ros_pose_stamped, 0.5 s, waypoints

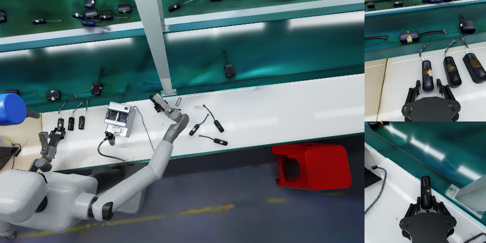R 572 -309 19, 41 62 -67, 83 -55 -1, 28. L 300 280 20, 86 14 -50, 16 -99 0, 42. Camera 278 -523 1412, 14 2 -99, 16 -99 0
right_pose: {position: {x: 0.5719, y: -0.3090, z: 0.0187}, orientation: {x: -0.805, y: -0.432, z: -0.357, w: 0.195}}
right_gripper: {position: 0.0277}
left_pose: {position: {x: 0.2999, y: 0.2801, z: 0.0199}, orientation: {x: -0.863, y: -0.068, z: -0.499, w: 0.039}}
left_gripper: {position: 0.0421}

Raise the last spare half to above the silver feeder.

right_pose: {position: {x: 0.5721, y: -0.3092, z: 0.0344}, orientation: {x: -0.805, y: -0.431, z: -0.358, w: 0.195}}
right_gripper: {position: 0.0000}
left_pose: {position: {x: 0.3069, y: 0.2807, z: 0.0390}, orientation: {x: -0.862, y: -0.057, z: -0.502, w: 0.038}}
left_gripper: {position: 0.0427}
